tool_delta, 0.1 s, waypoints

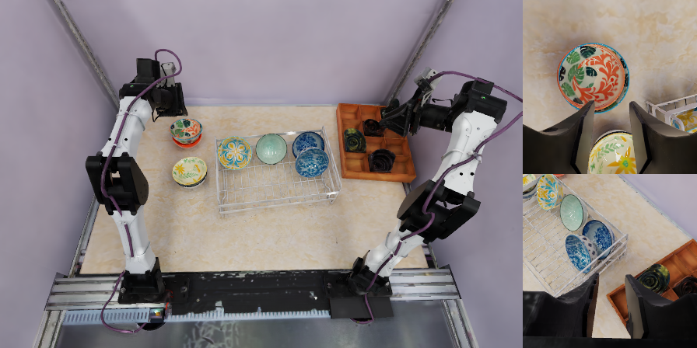R 357 587 530, -76 32 57, 61 2 79, 30. L -264 725 670, 18 74 65, 98 -19 -6, 34. Camera 924, 2 86 51, 100 -2 0

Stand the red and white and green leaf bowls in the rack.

R500500500500500500501 L474423536512488472501
